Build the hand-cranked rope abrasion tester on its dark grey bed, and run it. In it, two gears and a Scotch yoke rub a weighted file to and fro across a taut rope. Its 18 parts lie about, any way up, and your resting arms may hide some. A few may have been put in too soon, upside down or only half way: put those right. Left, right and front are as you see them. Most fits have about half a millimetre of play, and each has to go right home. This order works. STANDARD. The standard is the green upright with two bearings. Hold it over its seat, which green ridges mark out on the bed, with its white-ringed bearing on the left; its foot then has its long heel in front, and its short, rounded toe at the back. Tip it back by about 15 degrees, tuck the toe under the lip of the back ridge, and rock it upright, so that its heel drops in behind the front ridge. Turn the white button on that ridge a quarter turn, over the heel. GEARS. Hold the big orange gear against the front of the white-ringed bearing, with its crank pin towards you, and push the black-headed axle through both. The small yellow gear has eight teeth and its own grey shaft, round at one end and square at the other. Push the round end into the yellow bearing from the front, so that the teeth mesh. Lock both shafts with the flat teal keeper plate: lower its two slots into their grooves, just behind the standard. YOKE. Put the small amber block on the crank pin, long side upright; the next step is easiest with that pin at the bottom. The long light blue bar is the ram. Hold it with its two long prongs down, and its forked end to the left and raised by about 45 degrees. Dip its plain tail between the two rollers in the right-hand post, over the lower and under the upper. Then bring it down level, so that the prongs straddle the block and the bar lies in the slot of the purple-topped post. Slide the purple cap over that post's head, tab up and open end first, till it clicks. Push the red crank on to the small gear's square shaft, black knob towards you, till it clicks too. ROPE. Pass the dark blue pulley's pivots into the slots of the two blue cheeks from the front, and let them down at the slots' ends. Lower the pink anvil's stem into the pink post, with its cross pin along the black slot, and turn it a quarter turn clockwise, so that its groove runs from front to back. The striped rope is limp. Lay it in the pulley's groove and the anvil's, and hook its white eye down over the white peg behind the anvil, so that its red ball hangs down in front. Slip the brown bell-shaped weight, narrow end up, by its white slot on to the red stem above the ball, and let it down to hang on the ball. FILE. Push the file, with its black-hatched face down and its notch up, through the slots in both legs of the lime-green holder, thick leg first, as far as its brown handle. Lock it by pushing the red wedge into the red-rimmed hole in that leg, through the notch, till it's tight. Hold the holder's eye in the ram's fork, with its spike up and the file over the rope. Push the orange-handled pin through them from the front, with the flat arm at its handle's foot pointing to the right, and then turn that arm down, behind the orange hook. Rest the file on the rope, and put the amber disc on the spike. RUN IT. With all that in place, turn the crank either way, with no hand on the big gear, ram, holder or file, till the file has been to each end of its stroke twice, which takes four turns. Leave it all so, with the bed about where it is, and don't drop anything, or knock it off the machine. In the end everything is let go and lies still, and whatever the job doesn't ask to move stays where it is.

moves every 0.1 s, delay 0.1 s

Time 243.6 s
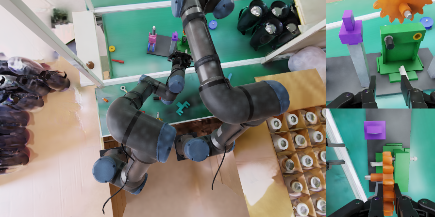C580 R552686396500600499514501599015 L542714376518552583598496481036

L512503528502494489500
L508503520501496492500
L504502509500499497500
L502502504
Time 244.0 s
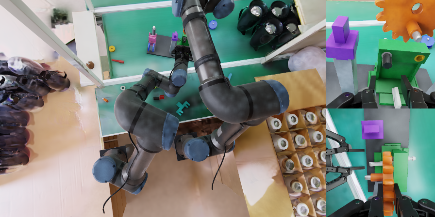C580 R552686396500600500514500599015 L546714384519549585598485486036

L499502501
hold
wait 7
L502503506
L503506512
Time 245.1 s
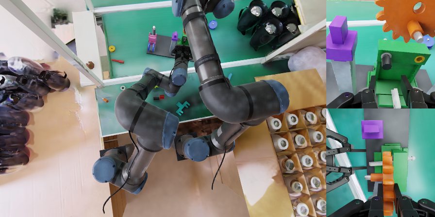C580 R552686396500600500514500599015 L545715385519549585598485486036

L505511522500499502500
L505514527
L505513525
L505511519500500501500
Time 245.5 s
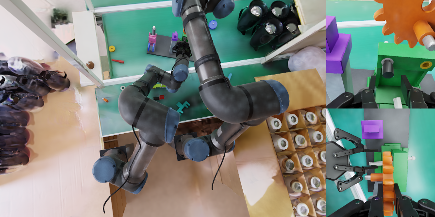C580 R552686396500600500514500599015 L547719394518549585598487487036

L503506512
L502504509
L500502503
L500502501
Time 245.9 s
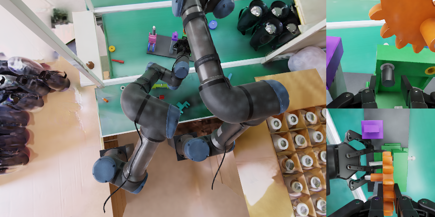C580 R552686396500600500514500599015 L548721397517549585598488487036

L499501500500500500464
L500501500500500500464
L500500500500500500465
L500500499500500500481
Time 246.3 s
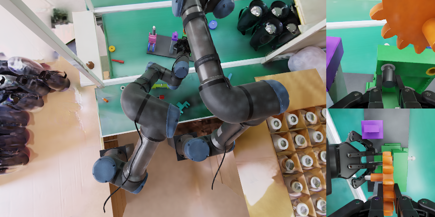C580 R552686396500600500514500599015 L548721397517549585598488487019

L500500499500500500482
L500500499500500500482
L500500500500500500482
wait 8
L500500496
L499500492
L499500488
L499500488
L499499491
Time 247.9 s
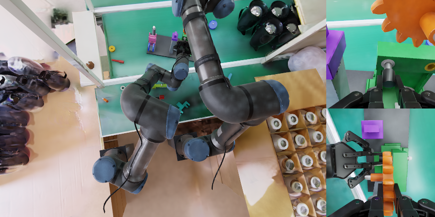C580 R552686396500600500514500599015 L548721394517549585598488487019

L499499492
L499498491
L499499489499500500490
L500499489
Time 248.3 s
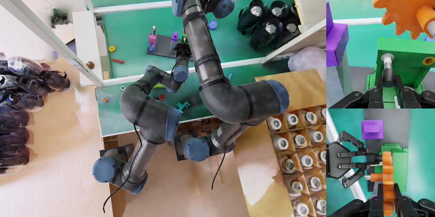C580 R552686396500600500514500599015 L547722391517550585598488487019

L500498491
L500498492
L500498492
L500497493
